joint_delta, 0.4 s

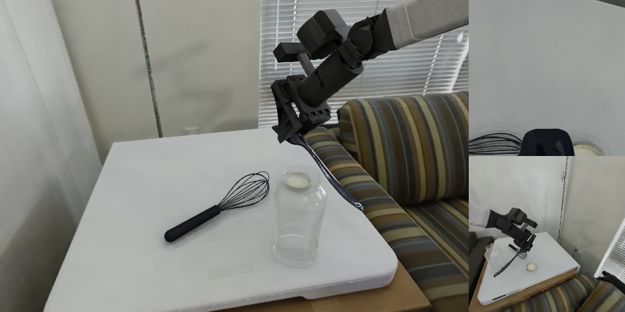R joints -1 133 106 -21 -2 8, 579 4 146, 67 2 -74, -10 -99 -12, 50. Camera 244 468 431, 64 -57 -51, -68 -73 -3

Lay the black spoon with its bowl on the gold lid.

R490634632389581561493
